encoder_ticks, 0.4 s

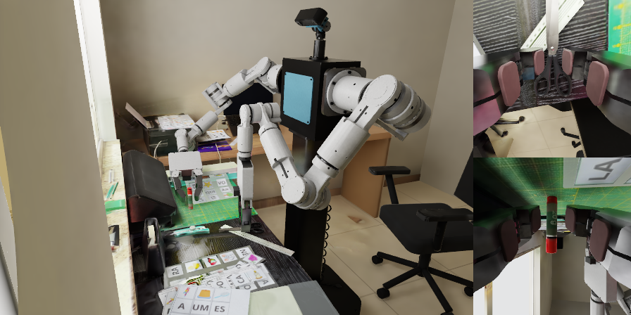R joints -53 41 22 -68 145 57 68, 495 -158 42, 11 91 -40, -99 13 2, 47. L joints -121 -99 163 -109 -33 123 -77, 339 98 14, 0 0 -100, -26 -97 0, 39. Camera 752 1148 711, -32 -88 -34, -94 34 0
1445,2511,2300,1275,3702,2699,2817,47,671,919,3906,804,1674,3445,1168,39

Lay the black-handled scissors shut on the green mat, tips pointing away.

1429,2501,2326,1264,3693,2707,2821,47,683,904,3891,810,1692,3459,1186,38
